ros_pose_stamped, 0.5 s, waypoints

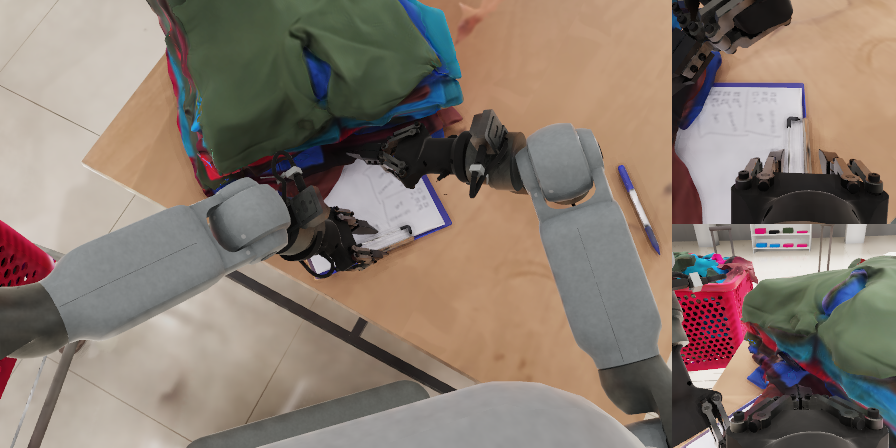R 541 -176 119, 48 74 -47, 84 -55 0, 0. L 428 -188 25, 3 -65 -76, -99 -10 5, 41. Camera 101 -29 1039, 35 -10 -93, -27 -96 0
right_pose: {position: {x: 0.5415, y: -0.1755, z: 0.1193}, orientation: {x: -0.756, y: -0.407, z: -0.451, w: 0.245}}
right_gripper: {position: 0.0000}
left_pose: {position: {x: 0.4279, y: -0.1877, z: 0.0250}, orientation: {x: 0.702, y: -0.623, z: 0.240, w: 0.248}}
left_gripper: {position: 0.0411}

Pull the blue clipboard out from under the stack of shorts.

right_pose: {position: {x: 0.5414, y: -0.1752, z: 0.1191}, orientation: {x: -0.757, y: -0.405, z: -0.453, w: 0.241}}
left_pose: {position: {x: 0.4274, y: -0.1872, z: 0.0167}, orientation: {x: 0.701, y: -0.625, z: 0.240, w: 0.244}}
left_gripper: {position: 0.0400}
